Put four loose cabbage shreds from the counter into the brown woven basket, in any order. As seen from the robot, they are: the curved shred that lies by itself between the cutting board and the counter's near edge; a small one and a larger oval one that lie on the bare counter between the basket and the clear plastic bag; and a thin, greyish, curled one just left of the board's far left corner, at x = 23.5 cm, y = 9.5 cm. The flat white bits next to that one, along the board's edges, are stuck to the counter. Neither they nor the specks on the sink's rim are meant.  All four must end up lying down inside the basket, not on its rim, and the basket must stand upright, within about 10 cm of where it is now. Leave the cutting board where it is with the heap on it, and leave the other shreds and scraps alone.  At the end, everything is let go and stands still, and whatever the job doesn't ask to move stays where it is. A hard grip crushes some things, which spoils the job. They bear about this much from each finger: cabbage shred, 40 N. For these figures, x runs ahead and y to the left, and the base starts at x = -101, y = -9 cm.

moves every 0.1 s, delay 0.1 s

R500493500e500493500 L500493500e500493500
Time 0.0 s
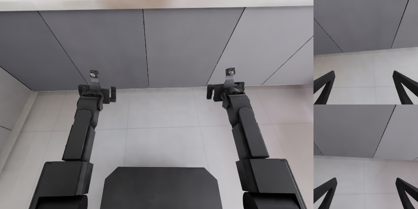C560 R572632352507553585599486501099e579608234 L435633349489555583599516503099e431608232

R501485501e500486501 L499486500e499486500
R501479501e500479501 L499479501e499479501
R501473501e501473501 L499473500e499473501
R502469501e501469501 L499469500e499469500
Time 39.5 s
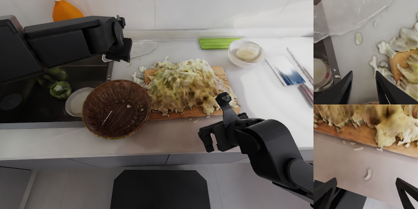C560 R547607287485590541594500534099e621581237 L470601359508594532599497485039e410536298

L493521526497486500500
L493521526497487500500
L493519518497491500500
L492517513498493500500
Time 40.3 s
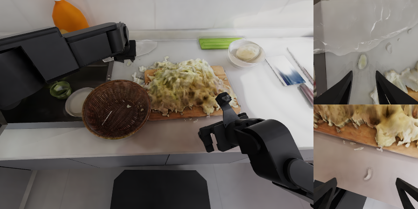C560 R547607287485590541594500534099e621581237 L469614371502595530600496505039e422545302

L496506504
L495507504
L495509503
L496508502
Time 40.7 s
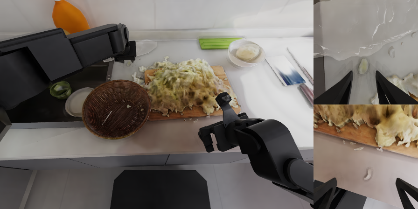C560 R547607287485590541594500534099e621581237 L469616372502595530600496506039e424546302

L496505501
L496502501
L497500501
L497500501
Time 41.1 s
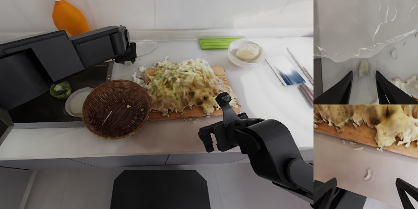C560 R547607287485590541594500534099e621581237 L469617373502595530600496506039e425546302

L497500501
L497500501
L497500501
hold
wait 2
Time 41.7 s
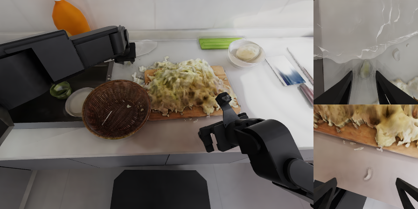C560 R547607287485590541594500534099e621581237 L468618373502596529600496507039e425546302

L500501499
L500502499
L501503498
L501505497
L501505498
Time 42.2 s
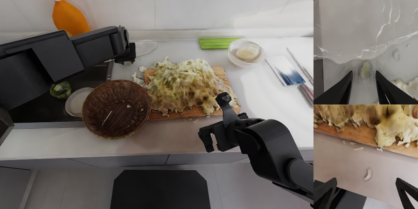C560 R547607287485590541594500534099e621581237 L468618373502595530600496507039e425547302

L501505498
L501504499
L501504498
L501504499
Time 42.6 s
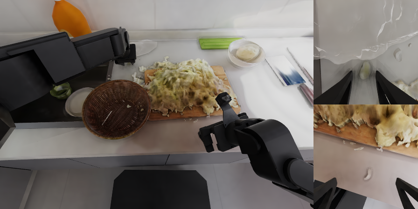C560 R547607287485590541594500534099e621581237 L468619373502595530600496507039e425547302

L500506498
L500500500
L500500500
hold
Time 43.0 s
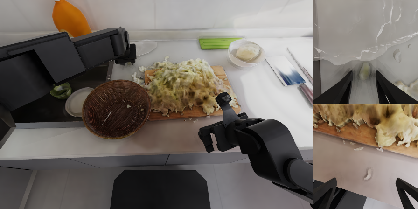C560 R547607287485590541594500534099e621581237 L468619373502595530600496507039e425547302

hold
L500501500
L500502500
L500502500501500500473
L500502500500500500473
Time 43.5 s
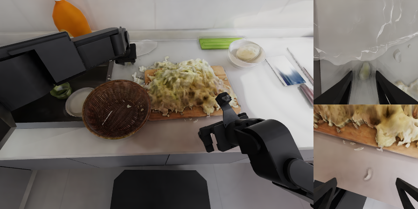C560 R547607287485590541594500534099e621581237 L468619373502595530600496507033e425547302

L500503498499500500485
L500502498
L500502498
L500502498
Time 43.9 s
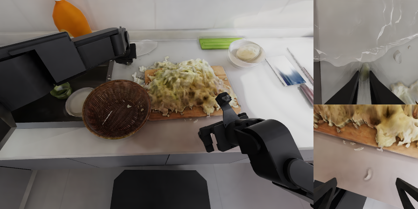C560 R547607287485590541594500534099e621581237 L469619374502595531600496507017e425548302

L500497498500500500506
L500492498
L500477499
L500462501
L498465505503502500500
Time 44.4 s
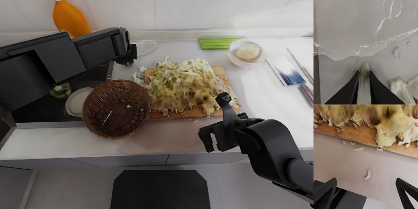C560 R547607287485590541594500534099e621581237 L470618371502596528600495508017e425547302

L493475509504501501500
L492491503
L492495502
L492495502
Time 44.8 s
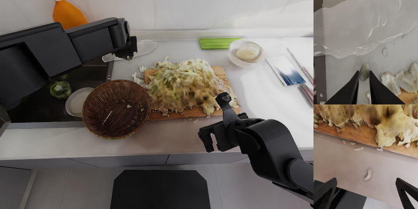C560 R547607287485590541594500534099e621581237 L471611373503595530600495507017e424543303

L492495502
L493496501
L496495502
L500495502
